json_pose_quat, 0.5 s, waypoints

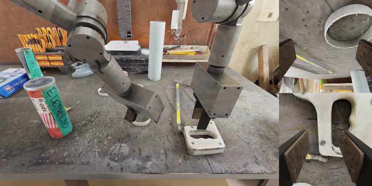R 378 -187 56, 0 0 -100, -100 3 0, 37. L 414 -26 54, 45 -35 -82, 61 79 0, 73. Base. Head 0 32. Camera 76 -2 342, 85 0 -53, 0 -100 0
{"right": {"position": [0.378, -0.187, 0.056], "rotation": [0.001, -0.696, 0.718, -0.002], "gripper": 0.037}, "left": {"position": [0.414, -0.026, 0.054], "rotation": [0.281, 0.311, 0.903, -0.095], "gripper": 0.073}, "base": [0.000, 0.000, 0.000], "head": [0.000, 0.550]}

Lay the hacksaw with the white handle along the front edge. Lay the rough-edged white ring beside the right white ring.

{"right": {"position": [0.379, -0.192, 0.029], "rotation": [0.004, -0.696, 0.718, 0.000], "gripper": 0.038}, "left": {"position": [0.423, -0.034, 0.041], "rotation": [0.282, 0.313, 0.902, -0.097], "gripper": 0.033}, "head": [0.000, 0.548]}
